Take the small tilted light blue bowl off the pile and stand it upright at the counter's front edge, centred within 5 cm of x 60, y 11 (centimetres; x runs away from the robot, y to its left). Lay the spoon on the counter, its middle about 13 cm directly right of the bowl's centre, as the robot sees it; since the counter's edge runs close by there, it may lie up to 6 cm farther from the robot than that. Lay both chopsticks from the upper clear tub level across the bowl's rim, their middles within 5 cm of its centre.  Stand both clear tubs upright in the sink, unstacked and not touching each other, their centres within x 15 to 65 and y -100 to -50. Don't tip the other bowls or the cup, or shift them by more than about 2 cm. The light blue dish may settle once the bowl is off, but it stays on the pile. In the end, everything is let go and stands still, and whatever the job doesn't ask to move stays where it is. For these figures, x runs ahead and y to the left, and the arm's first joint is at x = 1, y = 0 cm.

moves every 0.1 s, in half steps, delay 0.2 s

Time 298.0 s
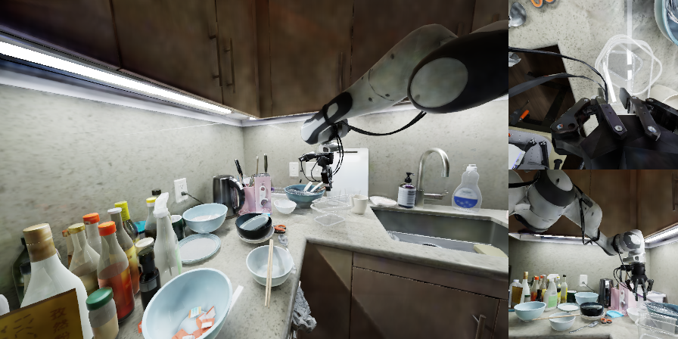C508 R585558440512599498556495583035e592474323

hold
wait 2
R501526502
R504548502498498501500
R505552503
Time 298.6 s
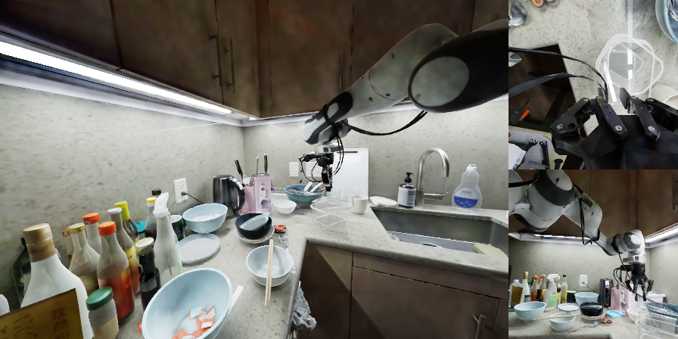C508 R585558439512599498556495583035e592474322

R506556511
R507556515501498502500
R507550518
R505546519
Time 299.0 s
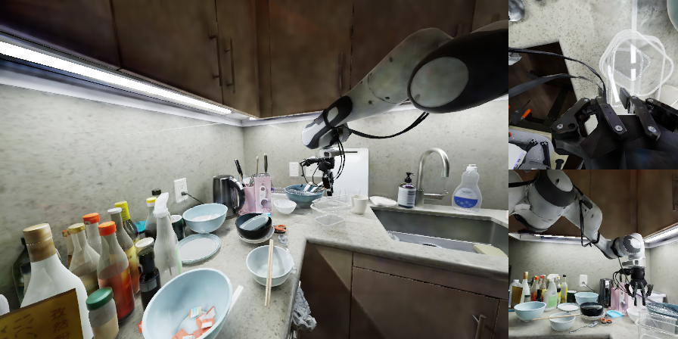C508 R586564437512599496556497583035e592474323

R505542522501498504500
R503536523
R502528524
R500526526504498505500
